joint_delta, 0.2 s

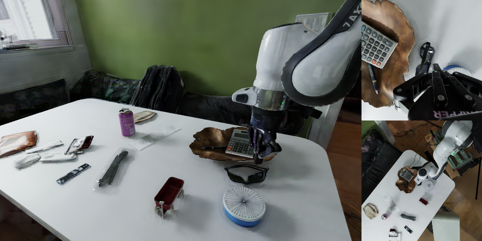R joints 28 13 -11 -144 9 159 -51, 451 127 93, 0 0 -100, -86 51 0, 0. Camera 253 569 431, 71 -57 -43, -64 -77 -3

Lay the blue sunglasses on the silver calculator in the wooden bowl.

R498504501504503501496500
